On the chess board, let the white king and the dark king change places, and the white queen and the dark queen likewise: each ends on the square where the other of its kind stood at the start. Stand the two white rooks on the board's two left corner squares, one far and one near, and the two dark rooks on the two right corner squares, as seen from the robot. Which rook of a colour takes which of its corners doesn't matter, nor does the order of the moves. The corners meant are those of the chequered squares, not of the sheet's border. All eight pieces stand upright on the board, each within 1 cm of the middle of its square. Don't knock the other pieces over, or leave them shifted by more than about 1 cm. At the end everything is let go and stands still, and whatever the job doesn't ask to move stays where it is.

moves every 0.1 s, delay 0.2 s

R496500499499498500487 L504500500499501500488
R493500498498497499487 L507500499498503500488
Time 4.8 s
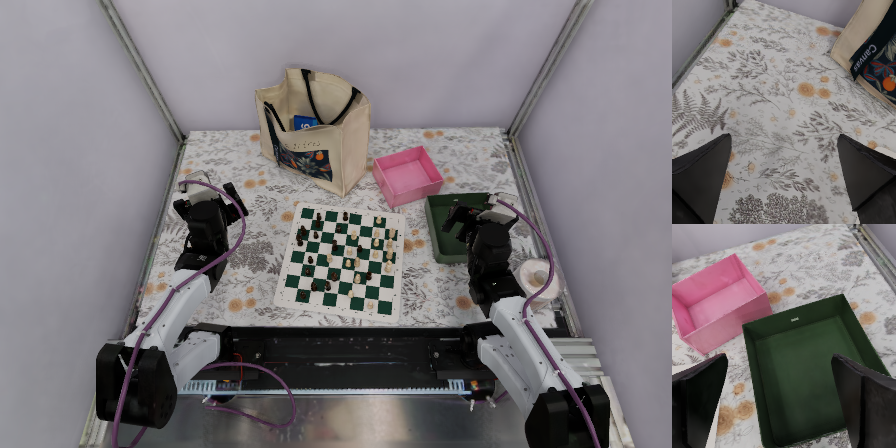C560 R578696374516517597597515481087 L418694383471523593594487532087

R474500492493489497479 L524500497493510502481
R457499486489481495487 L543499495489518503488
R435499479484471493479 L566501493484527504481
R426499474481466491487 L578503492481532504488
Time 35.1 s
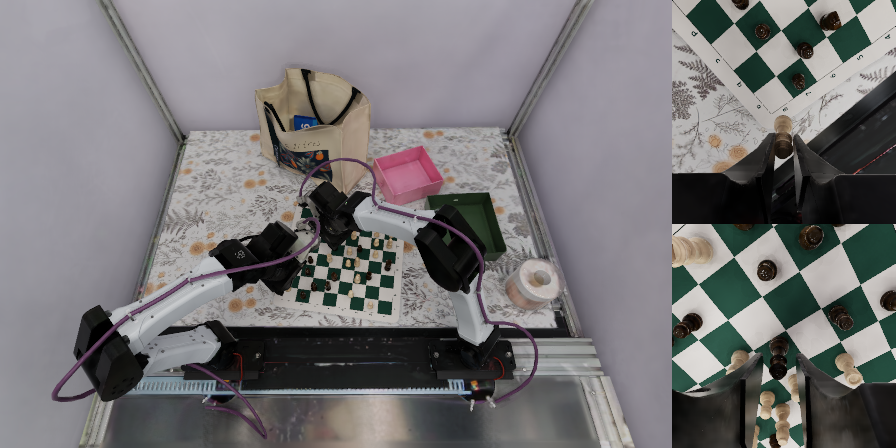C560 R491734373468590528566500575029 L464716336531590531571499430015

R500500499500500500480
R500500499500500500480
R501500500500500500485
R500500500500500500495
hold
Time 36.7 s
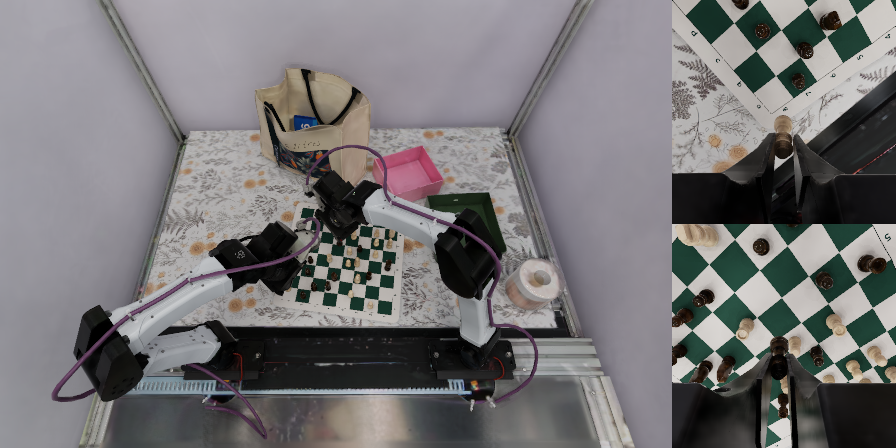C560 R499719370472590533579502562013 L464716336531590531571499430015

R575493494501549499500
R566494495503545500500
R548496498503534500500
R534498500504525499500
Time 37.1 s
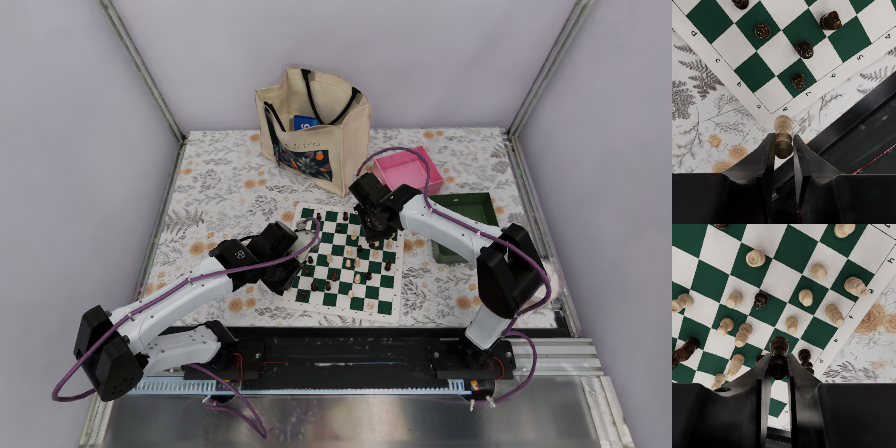C560 R522718367489591540598502522013 L464716336531590531571499430015

R519504502504516499500
R513509502503510499500
R509512505504507499500
R506513508505506500500
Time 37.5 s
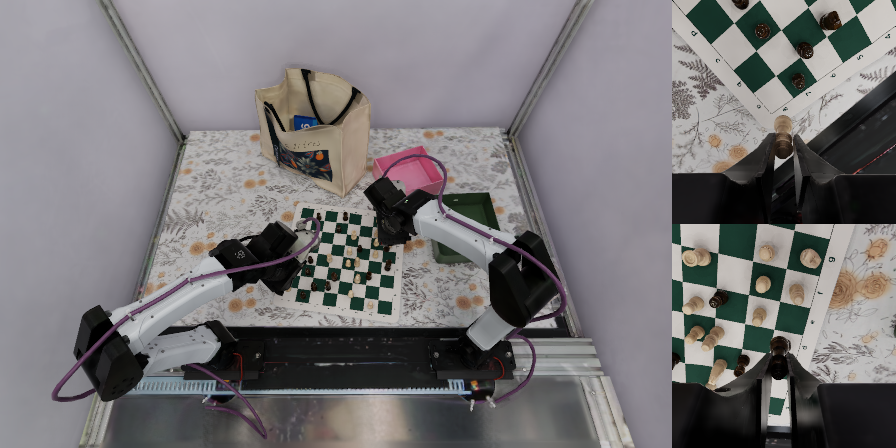C560 R529722365497592540600501505013 L464716336531590531571499430015

R504515510506505500500
R504517510505505500500
R504516510505505500500
R503515510505505499500
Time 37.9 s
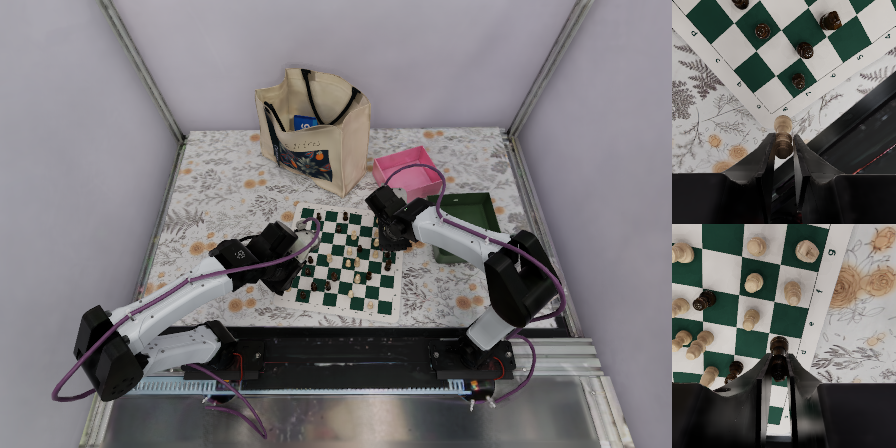C560 R530727364497591540600501504013 L464716336531590531571499430015

R504510510505505499500
R504506510504505499500
R504502510504504499500
R504500509504504499500
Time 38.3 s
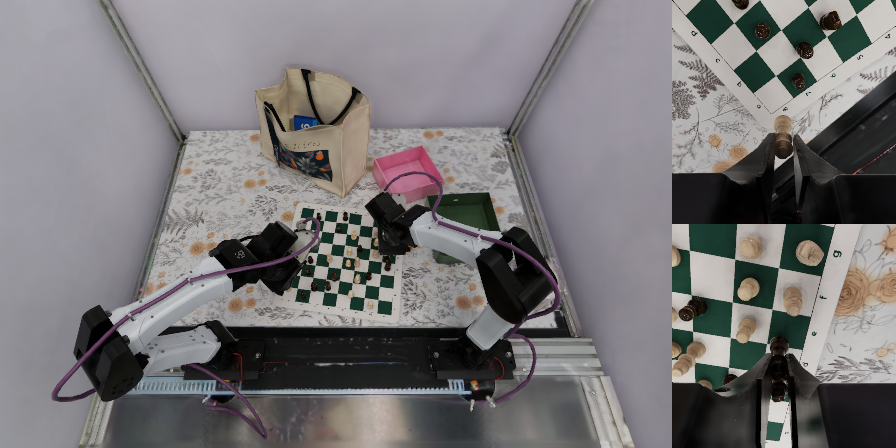C560 R530732364497591541600502504013 L464716336531590531571499430015

R505499507503504499500
R506499506503504498500
R506499506503504498500
R506499506503504498500
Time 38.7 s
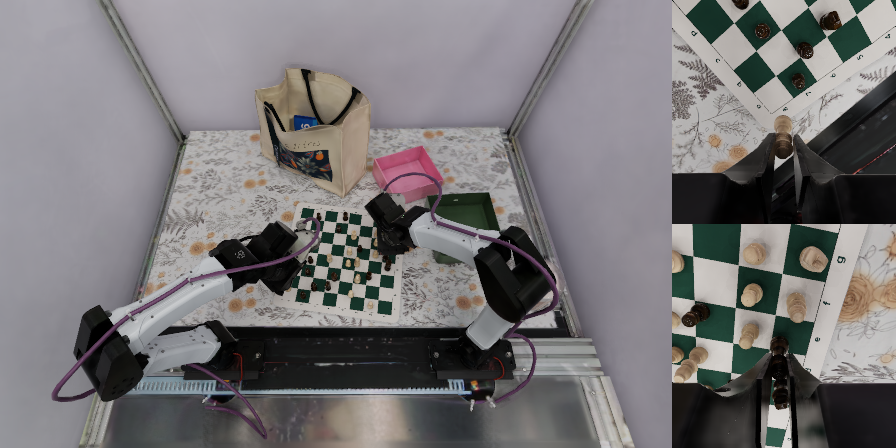C560 R529733365496591542600503504013 L464716336531590531571499430015

R506499505502504498500
R505499504501503499500
R504499502
R502499501
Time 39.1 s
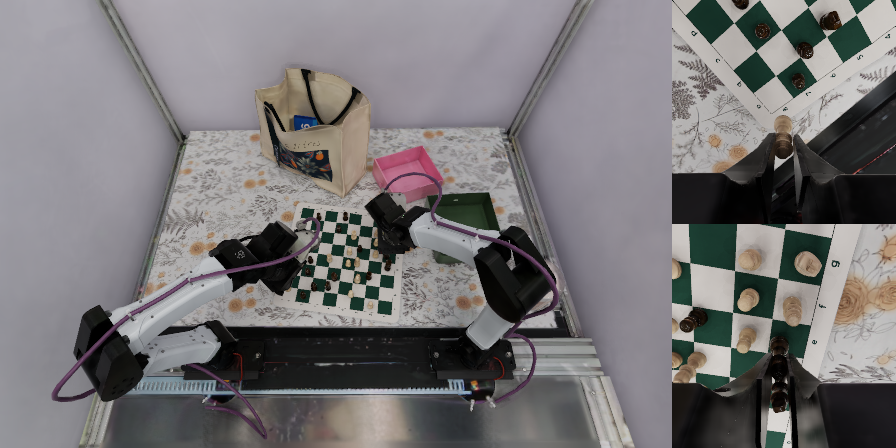C560 R530733366498590544600501501013 L464716336531590531571499430015

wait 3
R501501499
R503502498
R503504498499499499500
R503506498
R501504499
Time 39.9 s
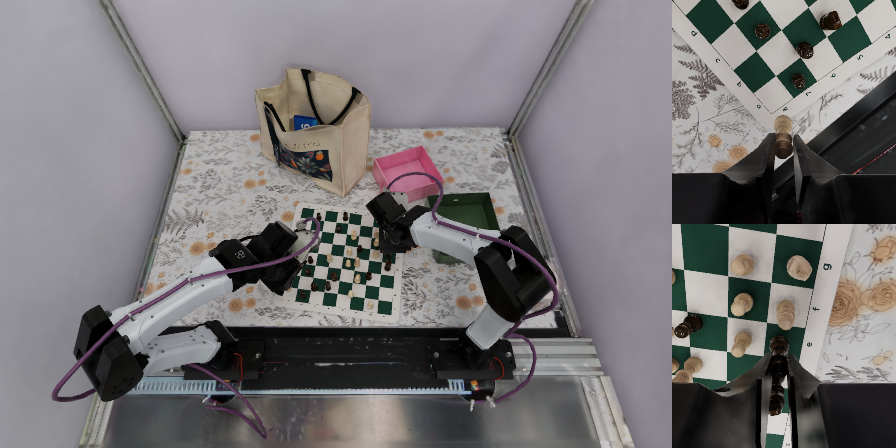C560 R531733366500590544600501500013 L464716336531590531571499430015

R501504499
R501503500499499499515
R500502500499499499515
R500502500499499499512
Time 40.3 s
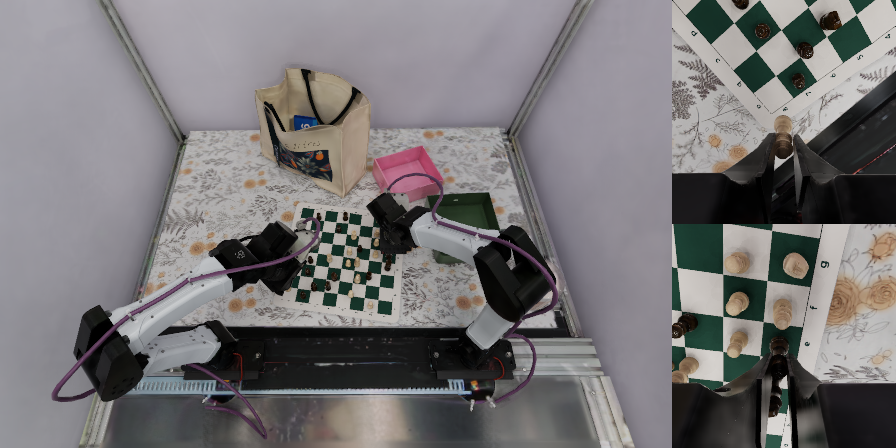C560 R532734366500590543600500499015 L464716336531590531571499430015

hold
hold
hold
R500495501 L502500503
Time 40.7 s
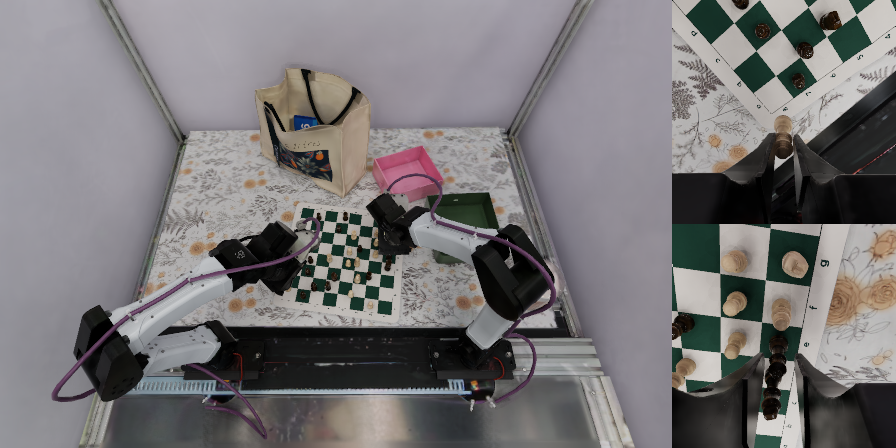C560 R532734366500590543600500499027 L464716336531590531571499430015

R500490501 L505500505
R500473501 L516500519
R499457501 L528499532
R503450496502495501500 L545494551503499498490
R509449490504491501500 L558490564506499496490
R518469480505483500500 L564489571507499494490
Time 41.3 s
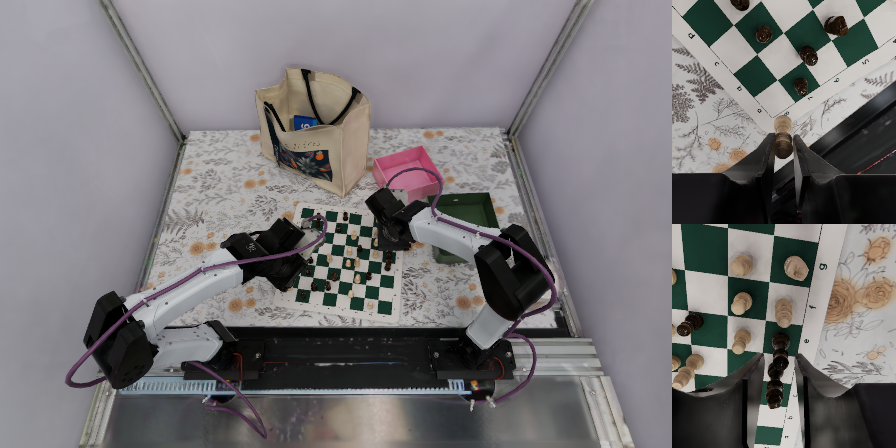C560 R531727368500590543600500500027 L468719341526593526572499431015

R522488475507477500500 L565492573507499494490
R518508476504478500500 L557498566506499495490
R510516483503481501500 L550503558505499496490
R497508496503487503500 L536508541505500496490
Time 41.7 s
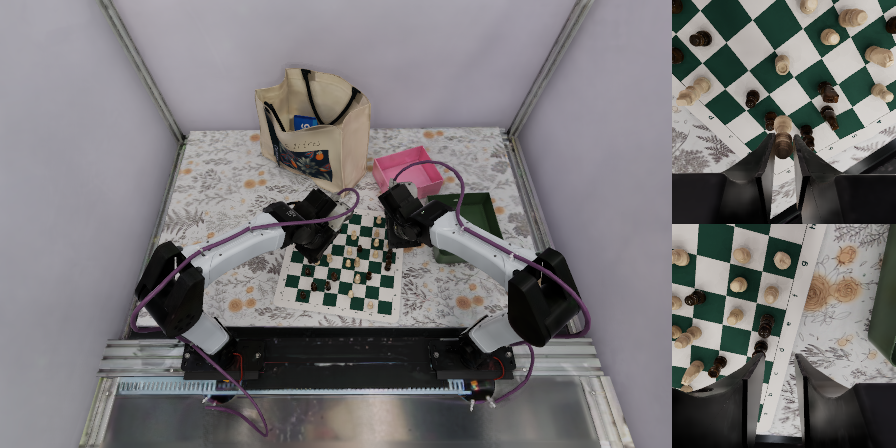C560 R539721361495588548599498514027 L487720361528592528573499431015

R491502501503491504500 L524511528504500497490
R490496502503494505500 L514513516504500497490
R491495502503496505500 L510513513504500497490
R492496500502496504500 L508514511504500497490
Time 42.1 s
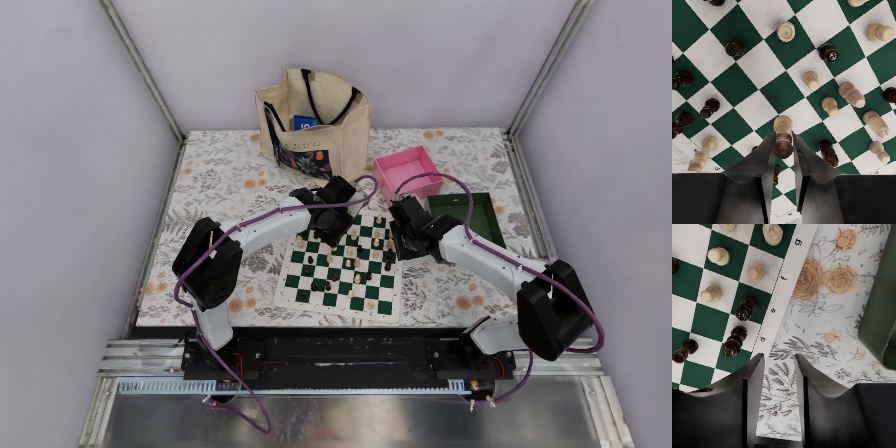C560 R540723360492587548597497522027 L494725369528591529573499432015

R493497499502497504500 L505518507503500498490
R494497499501497504500 L504518505
R496498499501498503500 L504515505
R497499500 L504509506
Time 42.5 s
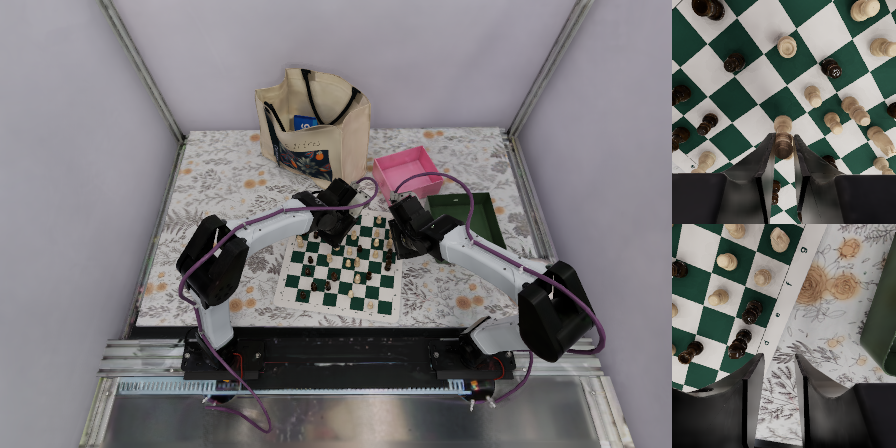C560 R539723361489586550597499524027 L495729370530590531573499432015

L504506505
L503504504
L502504503
L502504503
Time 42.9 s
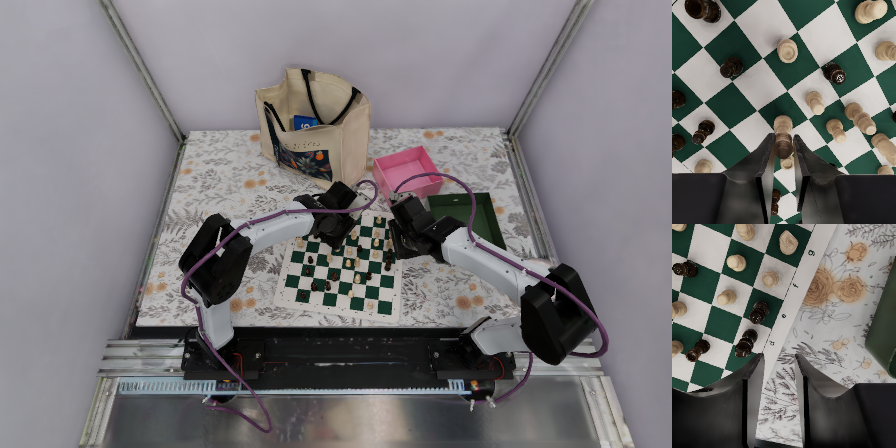C560 R538722361486586550597501525027 L496730371531590531573499432015

L501504503
L501504502
L500503502
L500501501
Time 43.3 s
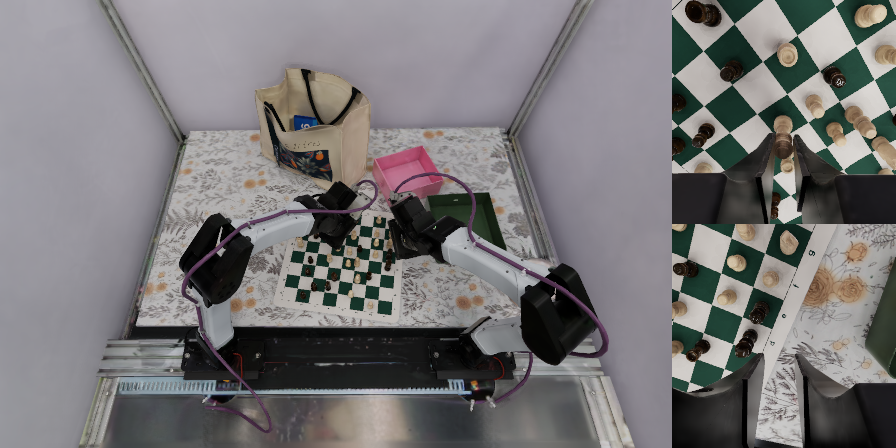C560 R538722361486586550597501525027 L496731371531590532573499432015

hold
hold
hold
hold
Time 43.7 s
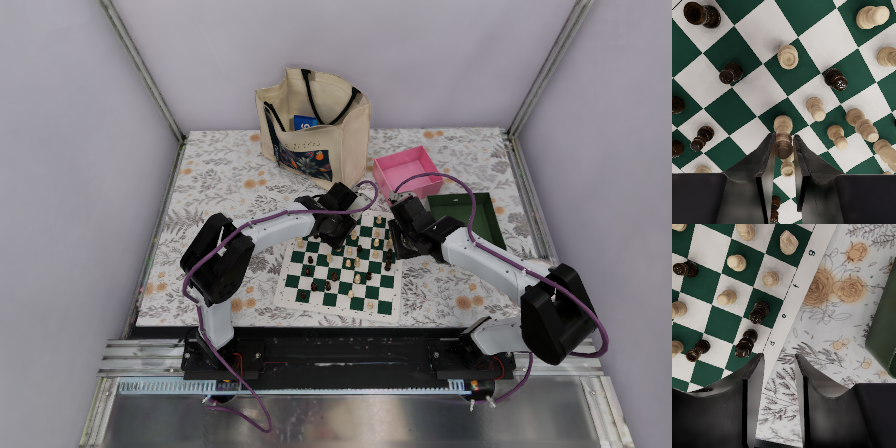C560 R538722361486586550597501525027 L496732372531589532573500432015

L500501500
L500502501
L500505500
L500508500
L499507500
L499505500
L500501501500500500515
L500500501500500500515
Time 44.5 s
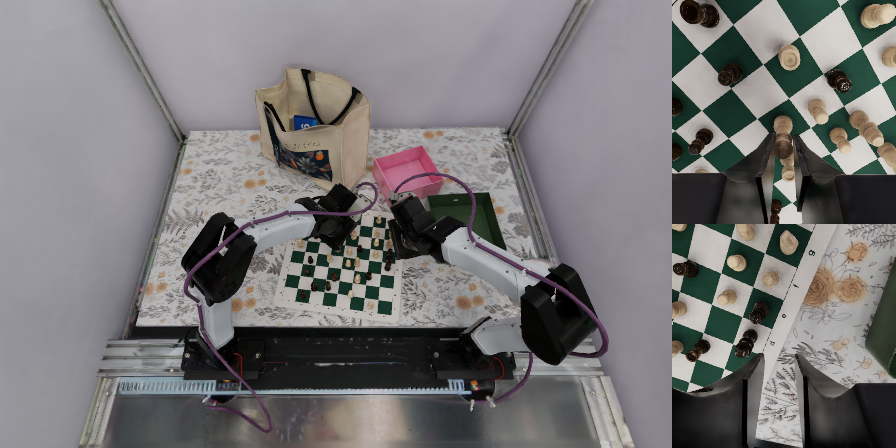C560 R538722361486586550597501525027 L496733372531590532573500432015

L500500500500500500514
hold
hold
hold
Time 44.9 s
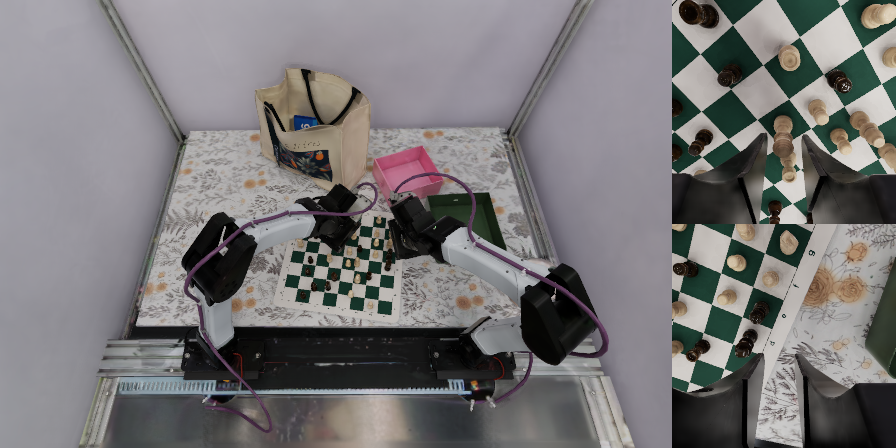C560 R538722361486586550597501525027 L496733372531590532573500431028

hold
R500496499500499500500 L500496500
R499491499500497500500 L500491500
R493476496501488500500 L500476501
R487461494503479501500 L500462501
R477457492505467504500 L509455508504502496500
R470460489507458506500 L516455514508505492500
R467475483506451506500 L525466522513509487500
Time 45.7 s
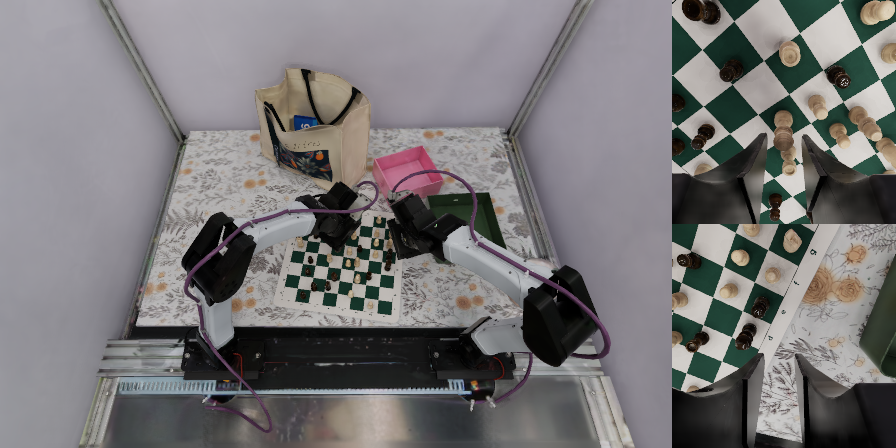C560 R536716361481585550593499536027 L496729372530590532573500431028

R464486481506447505500 L534473529516513482500
R462492481506445506500 L537487531517513481500
R461495482508445507500 L534503526515512482500
R460510482508444508500 L524513515509509488500
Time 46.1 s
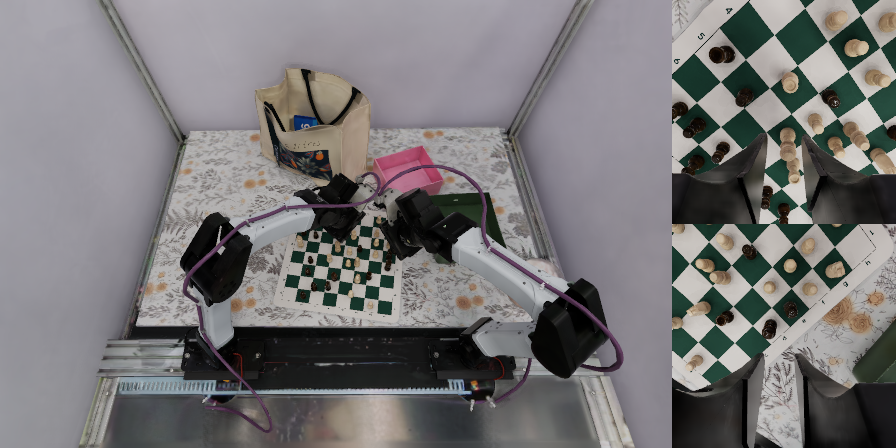C560 R530712357459582540570500571027 L502724380541582539567501426028

R460526482508444508500 L518516508505507492500
R462542483507449508500 L513505505504504494500
R464547485507453509500 L511496504503503494500
R469531490507464510500 L509492503502503495500
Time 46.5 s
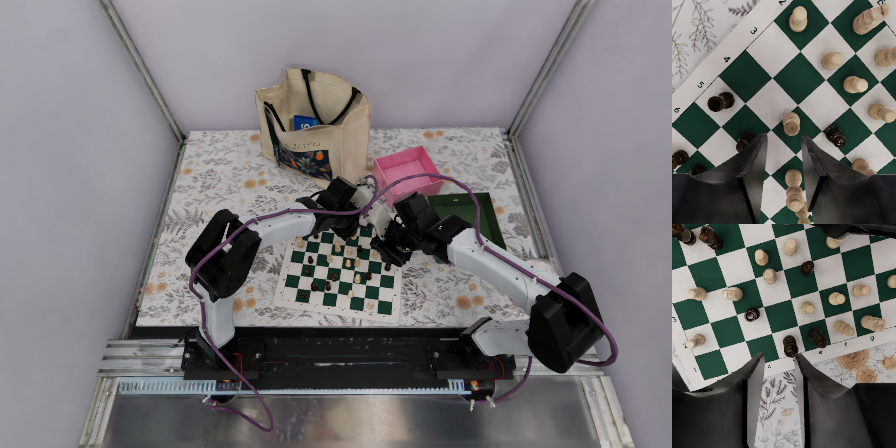C560 R522720353443580519530499595027 L506731383549577541563502423028

R472514495507474511500 L508493501501503496500
R477497499507483511500 L507494500501502497500
R481492499505488509500 L506494500501502497500
R485493497502492507500 L506494500501502497500
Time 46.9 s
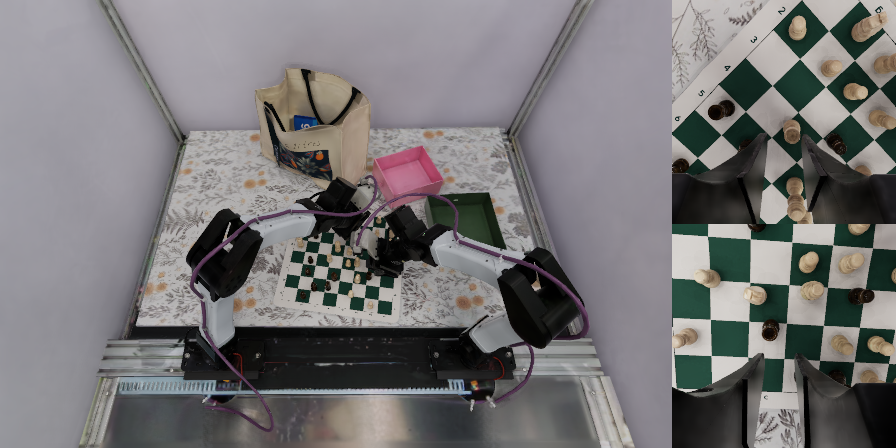C560 R517731351437577507505495600027 L507730383550576542563502422028

R488495495500493506500 L505495500
R489495494499494505500 L503496499
R490496493499494505500 L502497500
R491497494498495504500 L501497500
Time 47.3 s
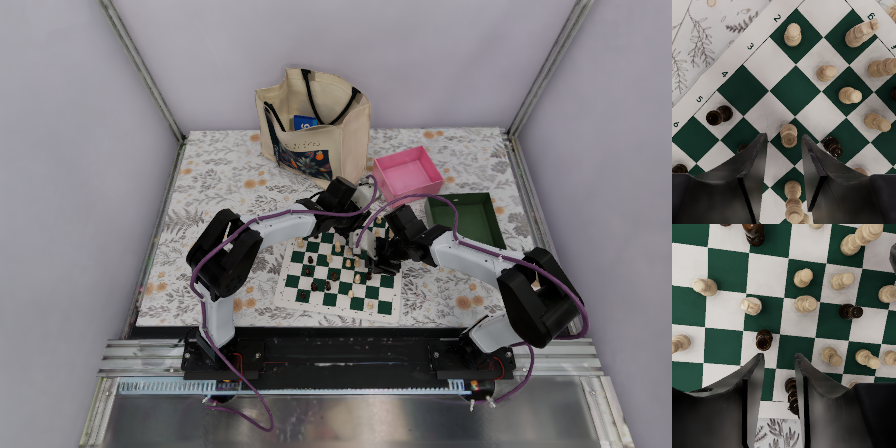C560 R516730351435576507502493600027 L508730383552574542562501421028

R493497496499497503500 L500498500
R496499498 L500498500
R498498500
R500498501
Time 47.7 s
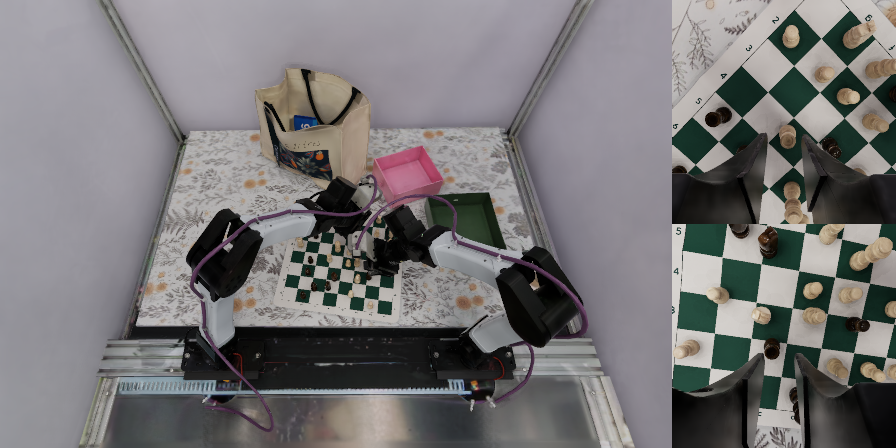C560 R514730349432573503498494600027 L508730383553574541561500421028

L500498500
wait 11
R499502499499501499500 L500502498
R497505497 L501505496499500501500
R497510497498501498500 L501510496
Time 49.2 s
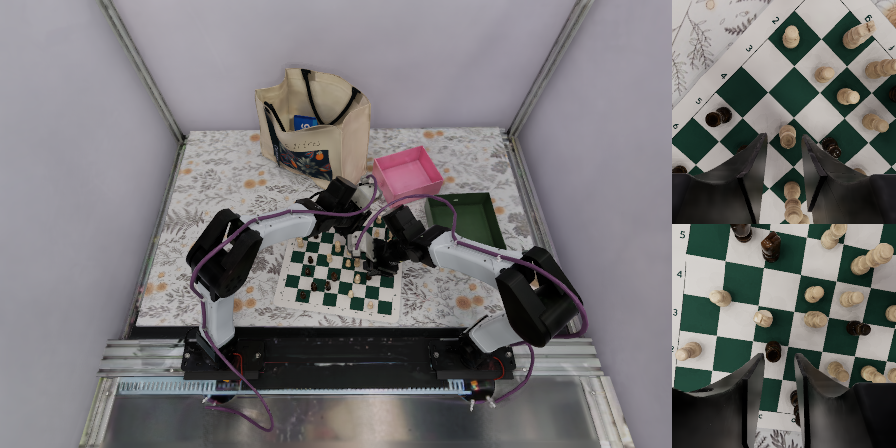C560 R514729349432573503498494600027 L508729383553574542561501421028

R498514497497501497500 L500513498498499502500
R499517498496501497500 L499516498498499502500
R500519499496501496500 L499519498497499503500
R500517499496501497500 L499522497497499503500
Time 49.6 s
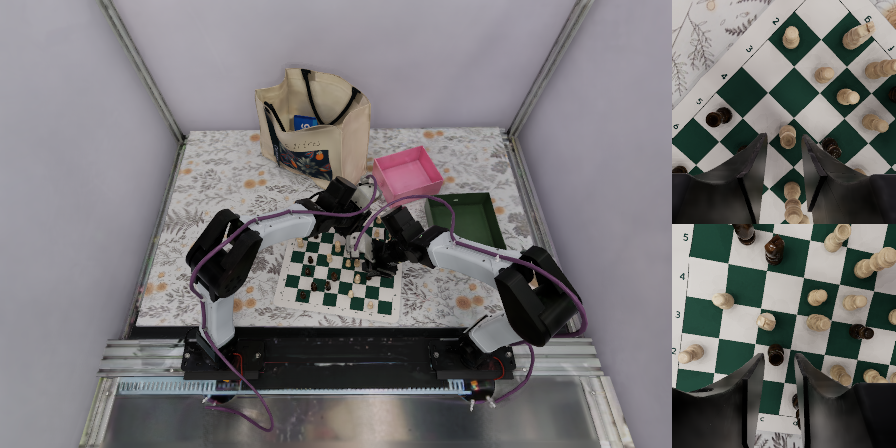C560 R513731349432574501497496600027 L508729383553574542561501421028

R499513499497501498500 L499522497496499503500
R499512500498501498500 L499525497496499504500
R499513500498501498500 L498528496495499504500
R499512500498501498500 L498527496496499504500
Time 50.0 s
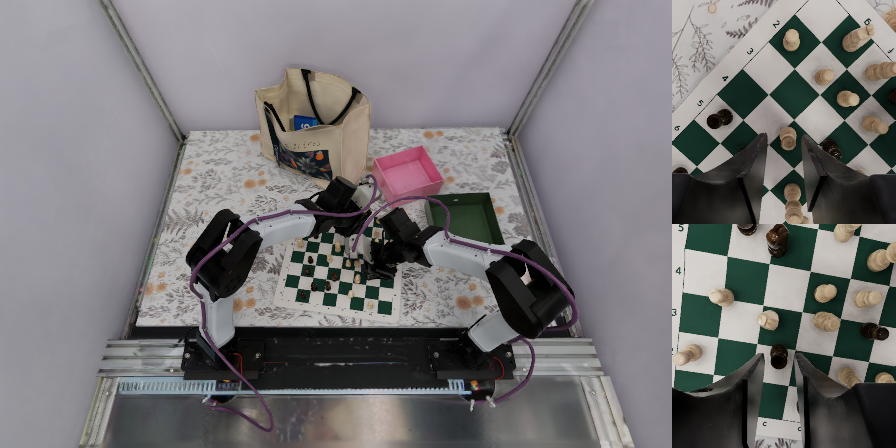C560 R513734348434575499497498600027 L508730384553573542561501421028

R499510499498501498500 L499524496496499504500
R499508499 L499521496497499503500
R499507499 L499520496496499503500
R499507499 L499520496496499503500
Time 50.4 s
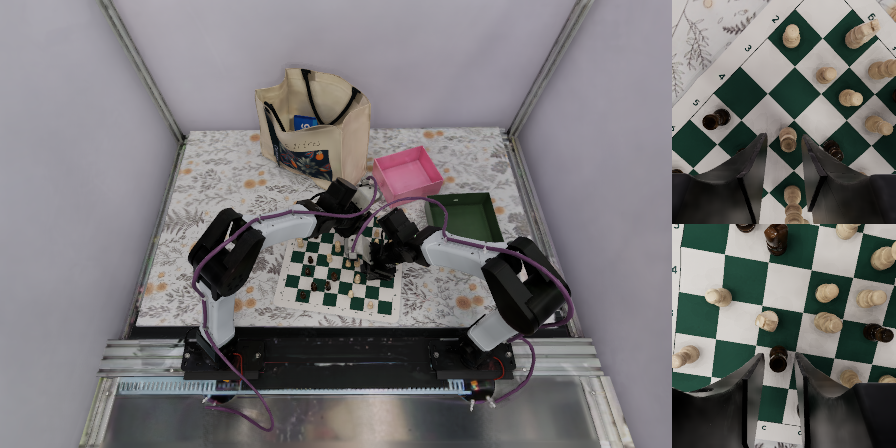C560 R513735348434575499497499600027 L508731383553574542561501421028

R499507499 L498521496496499503500
R500506499 L498519496497499503500
R501504500 L499511497498499502500
R501502500 L500503498
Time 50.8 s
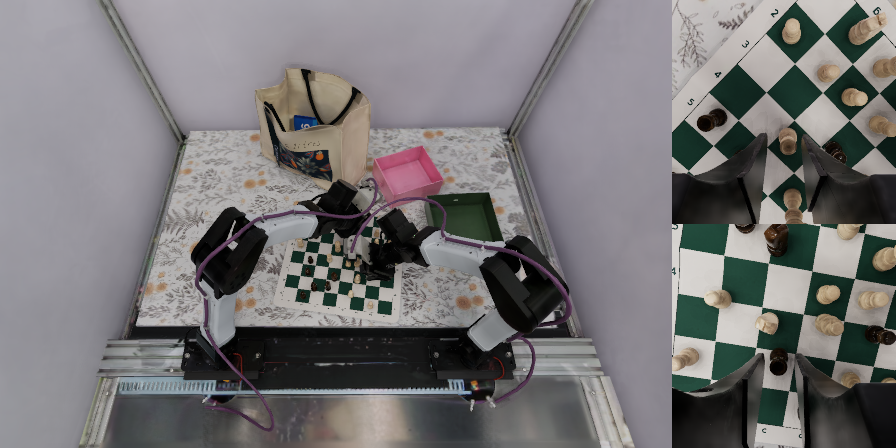C560 R513736348435576498497500600027 L508735383551576540562500421028

L502499499
hold
hold
hold
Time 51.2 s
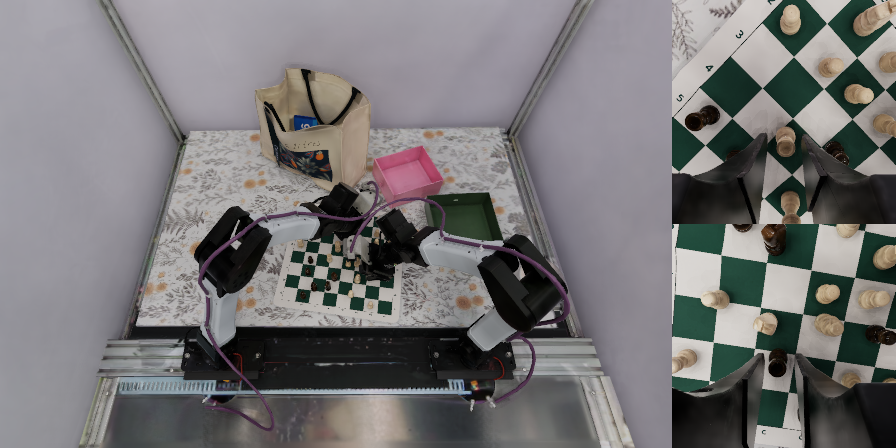C560 R513736349435576499498500600027 L508737382550577540562500422028

R501501499
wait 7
R501501499500500500480 L500499501500500500478
R501501499500500500480 L500499501500500500478
R500501499500500500487 L500499500500501500485
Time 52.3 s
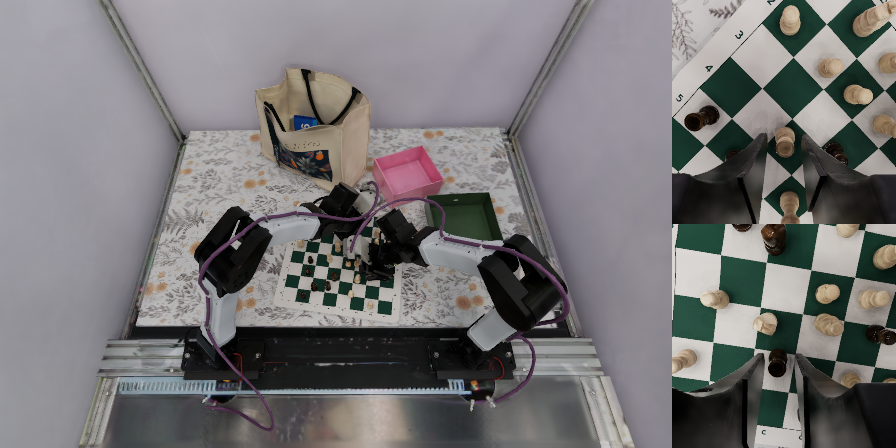C560 R513737349435576499498500600021 L508737382550577540562500422022

R500500500500500500495 L500499501500500500495
R500500500500500500495 L500499501500500500495
R500500500500500500495 L500499501500500500495
R500496500 L500495501
R500492500 L500492500
R501476498500502500490 L499475501
R502460496500503500490 L497459503
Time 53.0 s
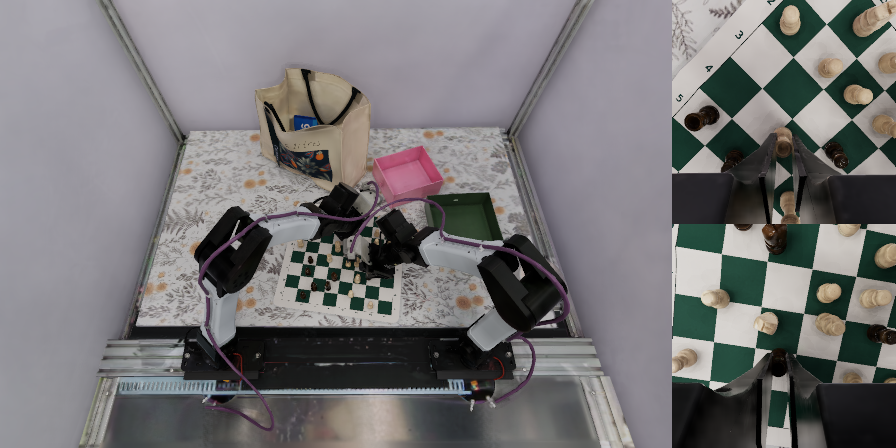C560 R513737348435576499498500600012 L508737382550577540562500422012

R506450486500512501490 L486444510501498499490
R508445479501519502490 L474434517502496498490
R516464464500530502490 L454446527502494498490
R525486454497539501490 L437463535501492499490
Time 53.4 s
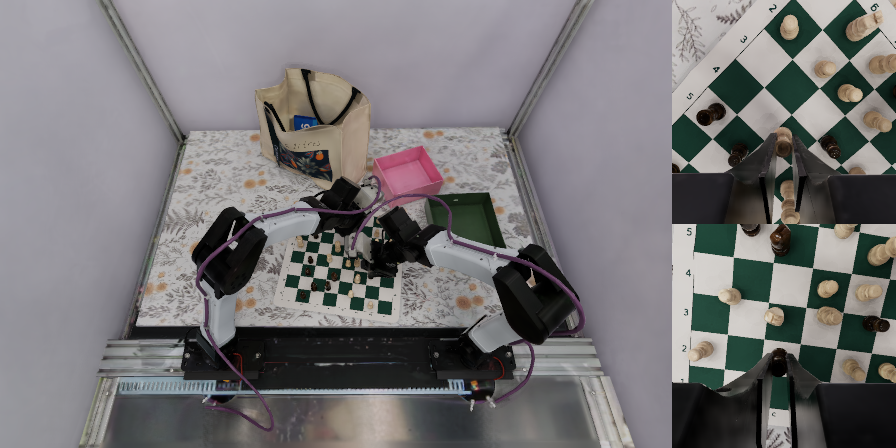C560 R514726346434575504504498600012 L507727383550577540563500422012

R529511456495541500490 L428489537499492501490
R524517469496541501490 L428504535498492501490
R516522488498533501490 L440515528499495500490
R508523501500526502490 L450524523499497500490
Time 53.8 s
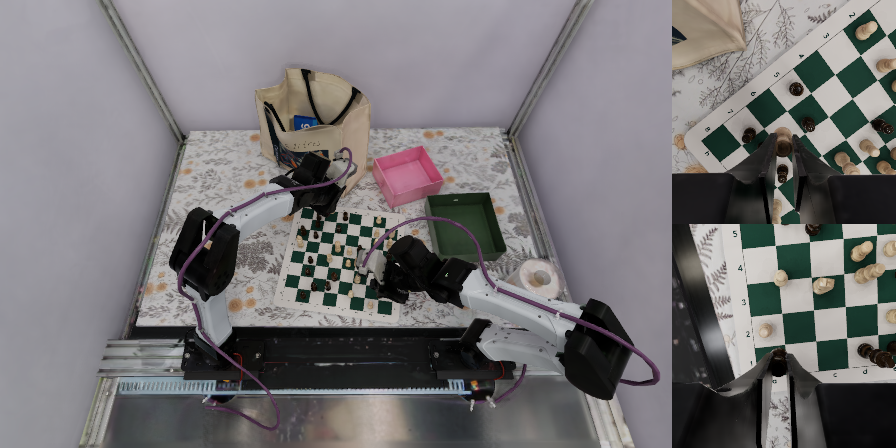C560 R521725328438575520531500595012 L486720397544576548573501432012

R501519511502518503490 L469534512
R496514513504512505490 L483539507
R492504513505507506490 L494537502499503499490
R491498512505505506490 L498531501500503498490
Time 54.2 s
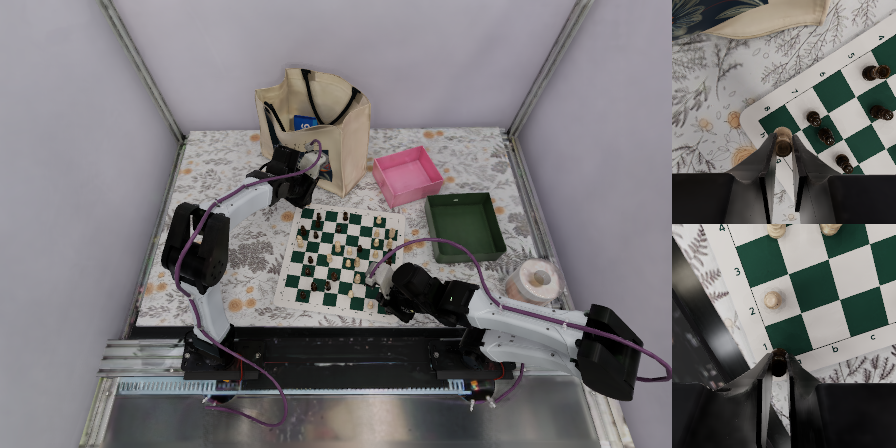C560 R526735325445579528548502588012 L472726404541577550577501436012

R491493510505503505490 L501519502501502498490
R493493509504503504490 L500511502502502498490
R494493507503503503490 L500506502
R495494507503502503490 L499506500
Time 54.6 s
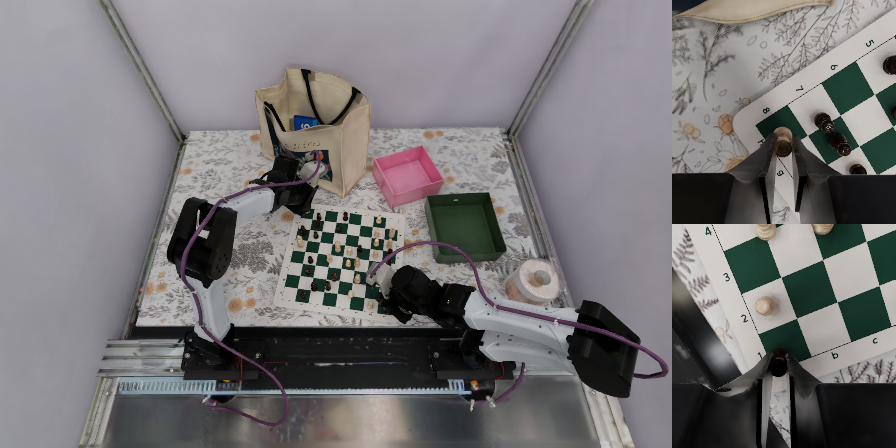C560 R525736326444577531550501587012 L473733404542577549576500435012

R495494507503502502490 L498507498
R496494506503502502490 L498507497
R497496505 L498508496
R497496503 L497507497
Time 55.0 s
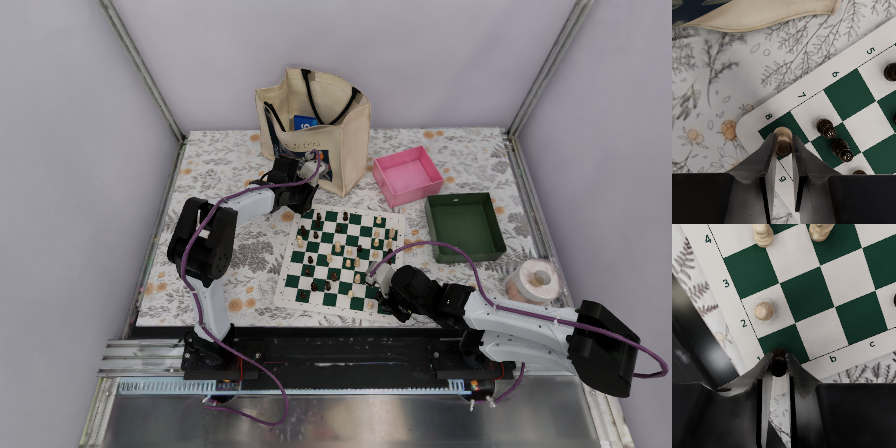C560 R524736327443576533551501586012 L473733404542575550576501435012

R498497502 L497505498
R498497501 L498502500
R499498500
R499498500
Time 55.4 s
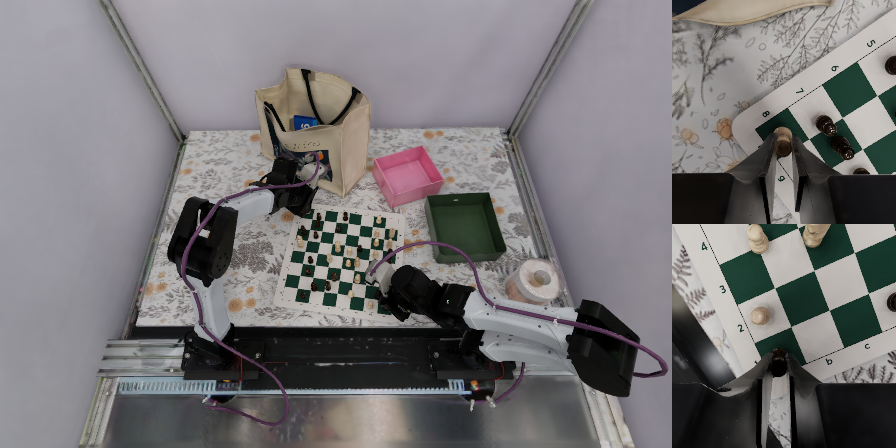C560 R524736328443575534552500586012 L472735403543576549575500434012

R499498500
R499498500
R499498500
R499498500
R499498500
R499498500
R499498500
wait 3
